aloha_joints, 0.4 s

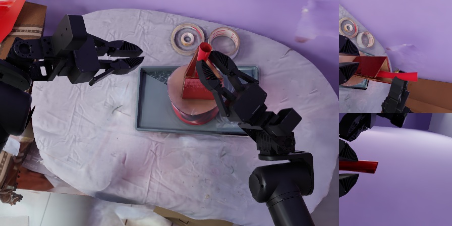R joints -10 -15 28 -74 -35 -36 42, 487 -28 328, 53 73 42, 82 -57 -5, 19. L joints -16 36 -11 -117 12 46 -59, 480 116 315, 33 -80 -50, -93 -38 0, 10. Camera 146 4 1182, 25 3 -97, 13 -99 0
[-0.280, 0.622, -0.186, -2.049, 0.212, 0.807, -1.031, 0.11, -0.171, -0.256, 0.487, -1.292, -0.605, -0.633, 0.725, 0.20]

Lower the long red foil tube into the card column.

[-0.280, 0.622, -0.186, -2.049, 0.212, 0.807, -1.031, 0.11, -0.175, -0.249, 0.487, -1.270, -0.608, -0.645, 0.735, 0.06]
